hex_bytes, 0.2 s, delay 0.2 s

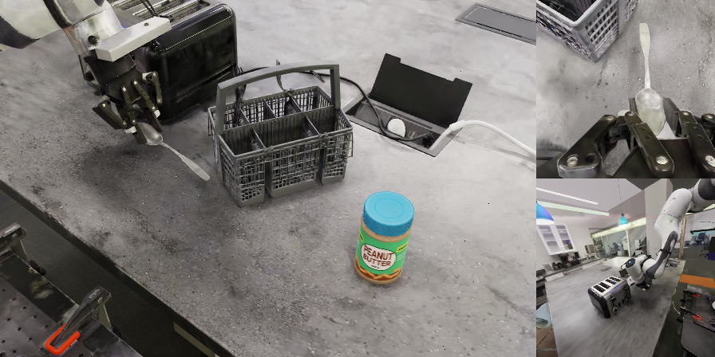R -214 621 831, 40 87 -28, -58 0 -81, 37. Camera 699, 0 66 75, 100 0 0

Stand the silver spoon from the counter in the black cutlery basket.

90F80A69E7CB6858C2FFE
